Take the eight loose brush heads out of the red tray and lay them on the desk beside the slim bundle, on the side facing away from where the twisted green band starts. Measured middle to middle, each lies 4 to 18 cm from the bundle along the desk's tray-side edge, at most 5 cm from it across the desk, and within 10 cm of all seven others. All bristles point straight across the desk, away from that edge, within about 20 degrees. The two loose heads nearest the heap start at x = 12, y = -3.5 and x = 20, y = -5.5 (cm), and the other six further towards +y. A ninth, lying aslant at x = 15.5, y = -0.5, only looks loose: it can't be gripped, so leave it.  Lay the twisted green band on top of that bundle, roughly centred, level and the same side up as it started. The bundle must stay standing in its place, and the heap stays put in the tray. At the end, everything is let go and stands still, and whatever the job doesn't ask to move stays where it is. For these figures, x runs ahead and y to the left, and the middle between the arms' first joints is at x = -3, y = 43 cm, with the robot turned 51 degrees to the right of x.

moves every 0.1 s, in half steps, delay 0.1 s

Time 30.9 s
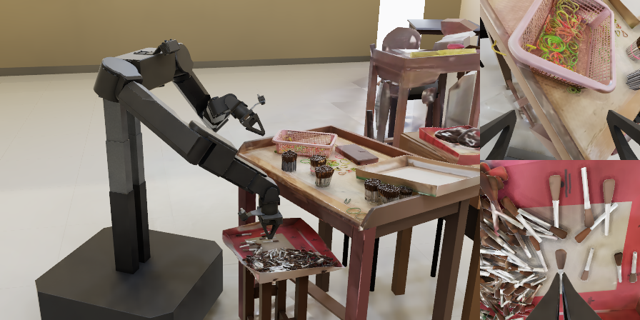C520 R526726663503600499484501599002e470626642 L524664760572563471495463407099e480662834

R470450507504534499500
R471448502502536499500
R474450516502534499500
R474452529504534499500
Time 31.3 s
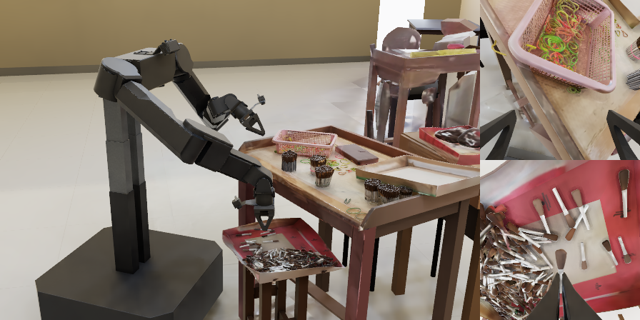C520 R521718664502600498511502599002e467623636 L524664760572563471495463407099e480662834

R477452530504534499500
R478452523501534497500
R478454523501536497500
R478456527502536499500
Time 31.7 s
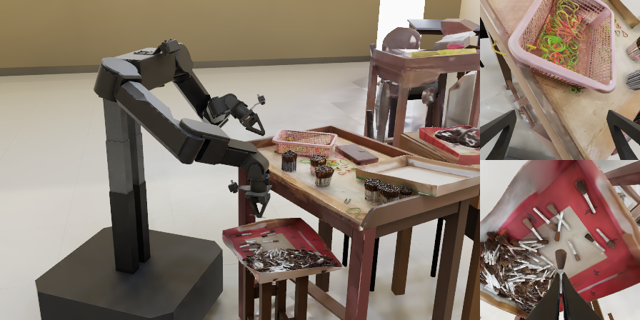C520 R517708669502600498538501593002e465623634 L524664760572563471495463407099e480662834

R476462528502536499500
R472470534504536501500
R472470540504536501500
R477466547504534499500
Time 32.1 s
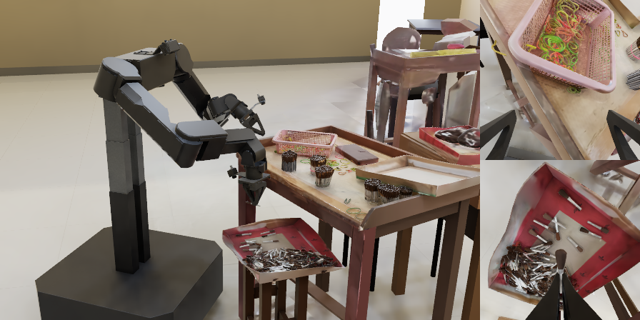C520 R513699672502600496563502577002e463625633 L524664760572563471495463407099e480662834

R481464552506534498500
R495448521496538495500
R505436507494550496500e517422488
R498442505495554498500e519400489
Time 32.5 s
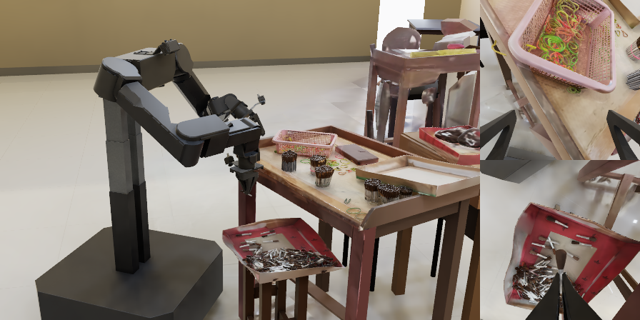C520 R507693684501600502577498563002e464623633 L524664760572563471495463407099e480662834

R488446491486554503500e517394489
R487458475484544502500
R475470501492538503500
R472472517494534502500
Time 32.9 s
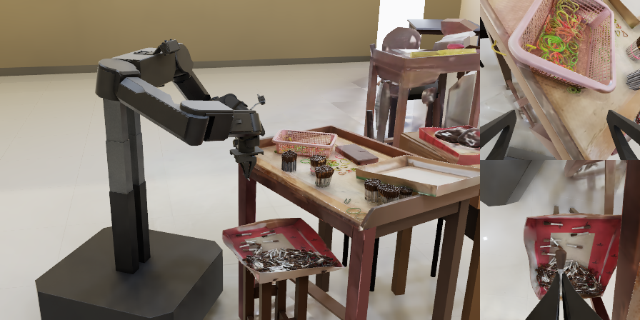C520 R507681688501600499595499531002e467607632 L524664760572563471495463407099e480662834

R484464521496534499500
R492462524497536499500
R499468526498536501500e516450515
R503472533498534501500e522442526
